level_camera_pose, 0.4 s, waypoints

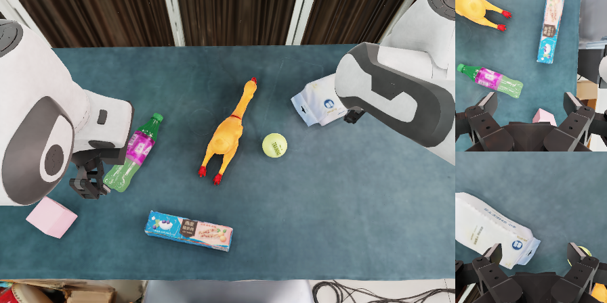R 294 671 407, -4 99 11, -58 7 -81, 85. L -222 568 218, 2 100 0, -6 0 -100, 85. Camera 875, -1 92 40, 100 1 0
R573668352496599511442507419085 L444642304502600500494500400085

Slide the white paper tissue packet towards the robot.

R576685391492598519416504445085
